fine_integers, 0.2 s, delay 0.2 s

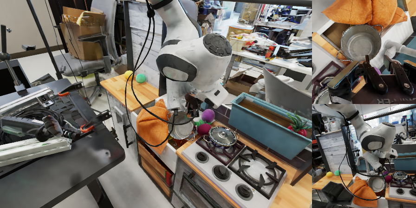R 657 -232 223, 26 34 -90, 54 72 43, 40. Camera 238 -545 633, 50 63 -60, 79 -62 1
65740,-23176,22326,9305,27798,6277,4034

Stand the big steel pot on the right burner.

66060,-21595,21435,10908,26783,9398,4003
